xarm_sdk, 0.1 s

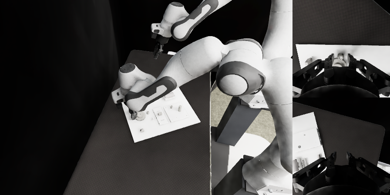R 626 -319 148, 29 10 -95, 32 -95 0, 33. L 653 97 36, -1 0 -100, 58 -81 -1, 42. Camera 407 676 890, 18 -63 -75, -96 -27 0
right.set_servo_cartesian([625.7, -319.3, 148.2, 180.0, -18.0, 18.7])
right.set_gripper_position(325)
left.set_servo_cartesian([652.9, 96.9, 36.4, -179.7, 0.2, 35.5])
left.set_gripper_position(423)

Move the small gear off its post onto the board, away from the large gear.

right.set_servo_cartesian([625.6, -319.4, 148.3, 180.0, -18.0, 18.7])
right.set_gripper_position(322)
left.set_servo_cartesian([650.6, 97.0, 38.0, -179.6, 0.4, 35.3])
left.set_gripper_position(422)
